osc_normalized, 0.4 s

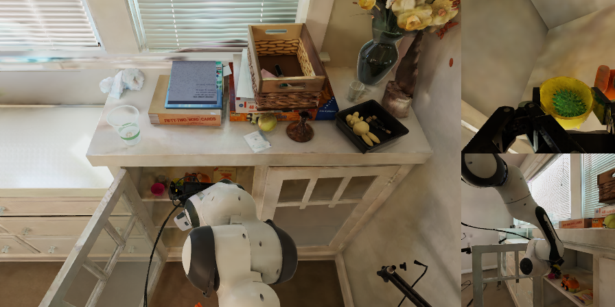R 755 36 122, 89 31 -33, 9 -84 -53, 57. Camera 96 -23 1143, 59 -14 -79, -23 -97 0

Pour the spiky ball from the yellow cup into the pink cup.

[0.081, 0.241, -0.050, 0.168, 0.025, 0.011, 0.64]
